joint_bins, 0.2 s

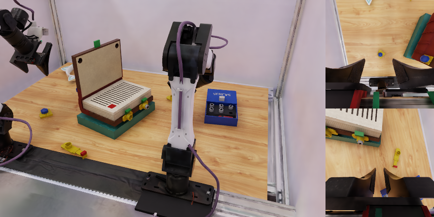R joints 1 93 57 -23 -48 -71, 362 -200 97, 32 75 -58, 94 -20 26, 25. L joints 7 62 60 -52 4 6, 257 327 186, 58 -1 -82, -1 -100 0, 89. Camera -556 -440 623, 81 26 -52, 30 -95 0

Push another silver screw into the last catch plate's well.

130 139 154 100 154 122 70 128 128 128 128 128 128 255
